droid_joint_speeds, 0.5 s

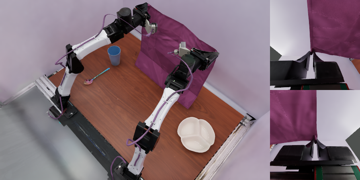R joints 13 112 121 -4 14 -93, 590 -247 470, 100 -2 6, -6 2 100, 8. L joints -18 122 134 -8 -15 92, 613 198 466, 100 -3 6, 6 2 -100, 9. Camera -99 -430 1192, 36 36 -86, 71 -71 0

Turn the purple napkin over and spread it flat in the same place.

[0.01, -0.03, 0.01, 0.03, 0.02, -0.01, 1.00, -0.01, -0.04, 0.01, 0.03, -0.01, 0.01, 1.00]
